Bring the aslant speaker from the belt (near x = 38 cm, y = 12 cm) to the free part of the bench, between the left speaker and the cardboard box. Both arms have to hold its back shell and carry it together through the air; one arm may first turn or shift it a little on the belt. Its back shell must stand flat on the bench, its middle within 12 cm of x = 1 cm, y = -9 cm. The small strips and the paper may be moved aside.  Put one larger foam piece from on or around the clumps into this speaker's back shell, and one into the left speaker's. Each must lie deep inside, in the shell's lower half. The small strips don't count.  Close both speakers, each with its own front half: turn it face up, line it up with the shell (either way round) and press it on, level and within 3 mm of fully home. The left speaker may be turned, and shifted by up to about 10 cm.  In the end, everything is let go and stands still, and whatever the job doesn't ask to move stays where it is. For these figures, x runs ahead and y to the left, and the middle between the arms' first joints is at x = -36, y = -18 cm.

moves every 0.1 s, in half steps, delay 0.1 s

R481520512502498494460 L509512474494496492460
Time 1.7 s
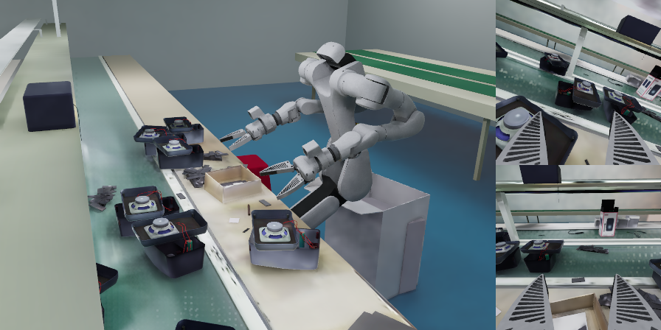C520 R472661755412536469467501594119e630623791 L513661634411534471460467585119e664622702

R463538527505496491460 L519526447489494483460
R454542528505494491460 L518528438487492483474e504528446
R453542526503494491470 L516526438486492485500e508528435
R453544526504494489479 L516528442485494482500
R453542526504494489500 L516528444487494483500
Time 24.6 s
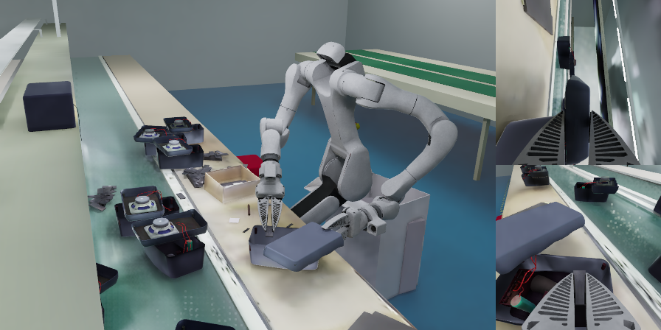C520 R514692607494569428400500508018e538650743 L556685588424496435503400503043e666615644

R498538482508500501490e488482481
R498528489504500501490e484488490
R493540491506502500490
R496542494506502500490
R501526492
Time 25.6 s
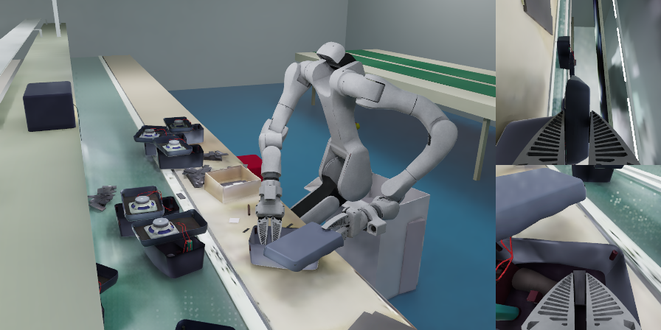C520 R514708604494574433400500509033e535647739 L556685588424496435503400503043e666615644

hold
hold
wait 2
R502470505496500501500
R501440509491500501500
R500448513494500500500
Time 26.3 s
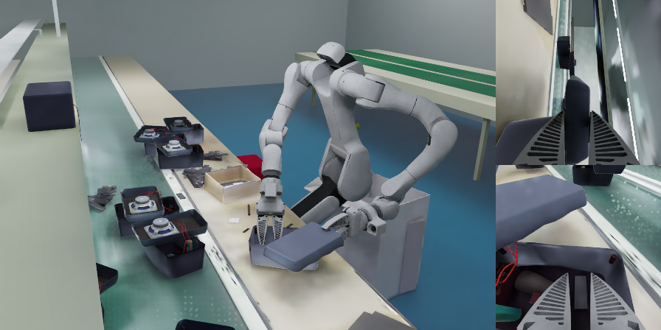C520 R514701604494571430400499509035e535647740 L556685588424496435503400503043e666615644

R500452517494500500500
R499440521492500499500
R498452518
R501462534494500500500
R503456550491500501500e486522552
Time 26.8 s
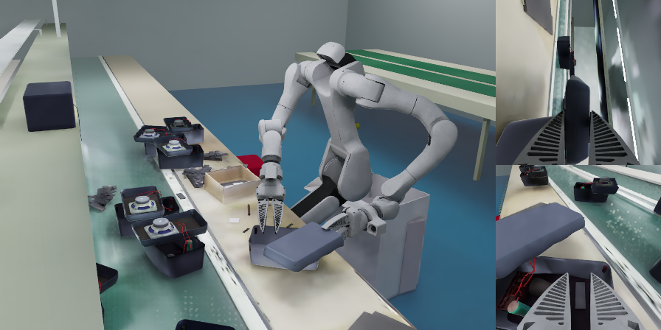C520 R515689607494567426400500508035e534650745 L556685588424496435503400503043e666615644

R501466551493502502500e483520553
R494476559493502502500 L501498509500510500490
R499480570493502502500 L501496515500520500490
R502486571494500500500 L502500518501522498490
R507486570494500500500 L502502518501524496490
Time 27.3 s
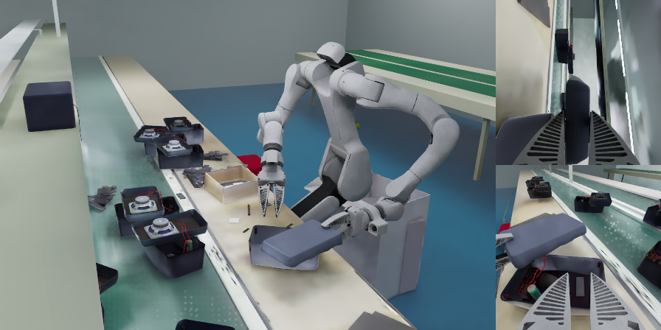C520 R516680622493560420400500508035e532655761 L555683590418495443504400503043e666611640

R506484572494500500500 L502500520501526496490e499466478
R507486568494500500500e491508584 L502502518501524496490e501472485
R507486570492500499500e486502593 L502504520501524496490
R497482567490502503500 L500500519501524496490
R499484561493502502500 L498500518499522497490
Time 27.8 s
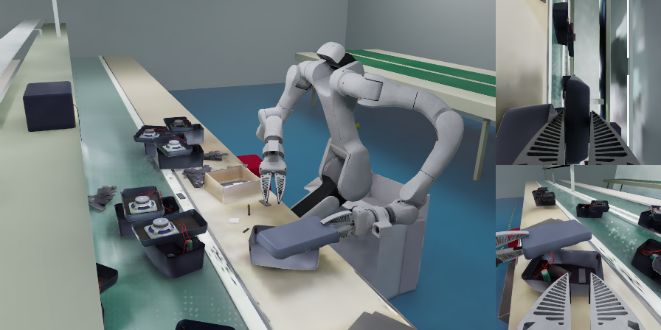C520 R518675637493555416400500508035e532658777 L555682593409497460503400501043e665604635

R504492542 L499502515499516497490e498492495
R503498520e486492529 L495500515501522498490e494490487
R502498505e478490515 L495502520501530496490
R491496501 L490500522501536496490
R494498500 L489502524501538496490
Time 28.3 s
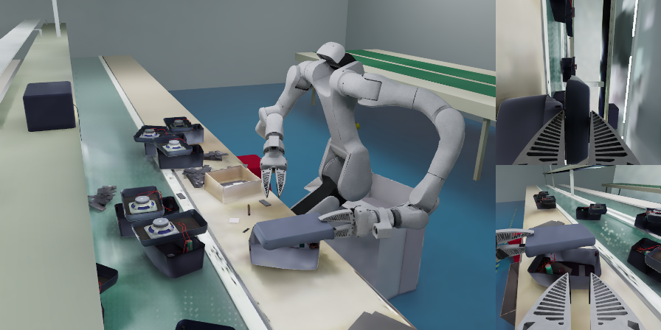C520 R519673643493553415400500509035e530657788 L553681597401498483502400501043e660600628

L488504523499536496490e470502470
Re484492509 L485504518499530496490e479510482
Re480490510 L488502509501520498490
R491498501 L489502507500516500490
L489502507500516500490
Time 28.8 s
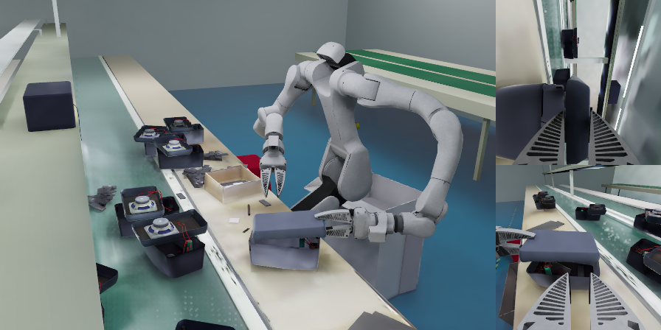C520 R518673643493553415400500509035e528656789 L550681601400500507500400500043e653600621

L490502509501516498490e489514494
L490502509501516498490e494516500
Re480488510 L493502502501512498490
Re481490510 L494500500500506500490
R491498501
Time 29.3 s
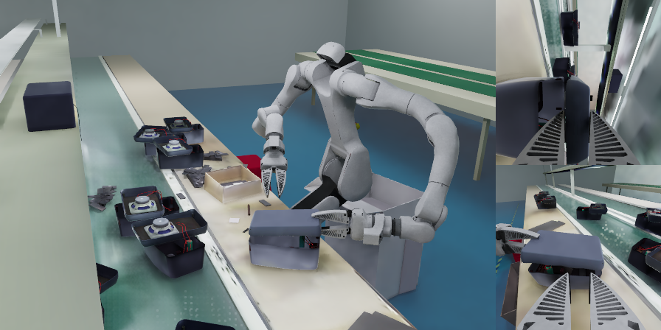C520 R519673643493553415400500508035e527655789 L548680603402501518499400500043e649602619

L501504503
L502504501
L502504501
hold
hold
R504502499
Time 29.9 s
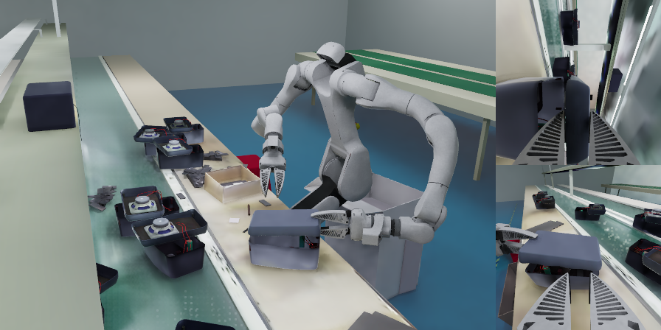C520 R518673644493553415400500509035e526654790 L548681603402501518499400500043e649602618

hold
hold
hold
L500508500
L500516500
L497514497
